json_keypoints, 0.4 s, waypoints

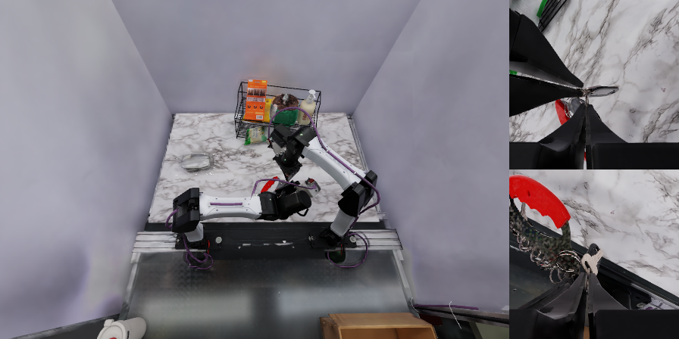R 219 -88 202, 4 13 -99, 55 -83 -8, 3. L 185 -87 198, 80 -41 -44, -60 -60 -53, 1. Camera -162 59 956, 49 -1 -87, -1 -100 1
{"right": {"points": [214.6, -103.2, 320.5, 213.0, -78.4, 202.5, 225.7, -97.7, 200.6]}, "left": {"points": [88.7, -38.0, 251.1, 178.4, -93.3, 192.8, 191.2, -80.4, 204.2]}}

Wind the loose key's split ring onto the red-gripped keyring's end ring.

{"right": {"points": [211.8, -84.1, 323.6, 214.2, -66.8, 204.5, 228.5, -80.9, 204.4]}, "left": {"points": [88.4, -38.9, 249.4, 176.6, -95.8, 190.3, 188.9, -83.9, 200.6]}}
